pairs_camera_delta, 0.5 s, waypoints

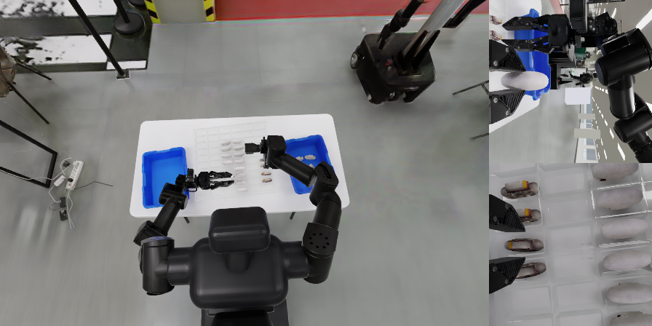R 117 1 1368, -4 37 93, 1 -93 37, 32. L -64 79 1219, 100 -6 1, 6 93 -37, 22. Camera 1328, 0 -37 -93

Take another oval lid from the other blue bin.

R: position x=+1 y=+2 z=+3 rotation rx=+0.1 ry=+2.4 rz=-1.0 grip=+1 | L: position x=+0 y=+0 z=+0 grip=-22
